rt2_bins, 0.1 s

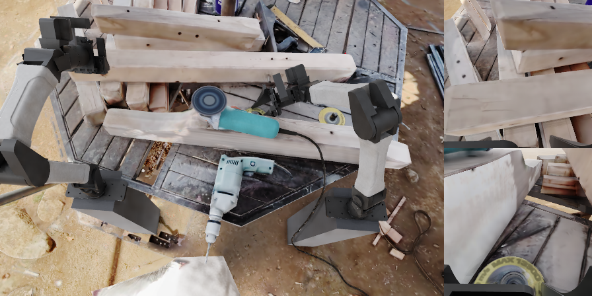R 326 -95 24, -25 91 -34, 96 28 5, 58. L 339 443 214, 74 2 -67, 1 -100 -1, 74. Camera -214 6 901, 41 2 -91, 7 -100 1

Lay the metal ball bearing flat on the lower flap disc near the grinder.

0 130 127 134 128 125 126 55 128 128 128 128 128 128 0
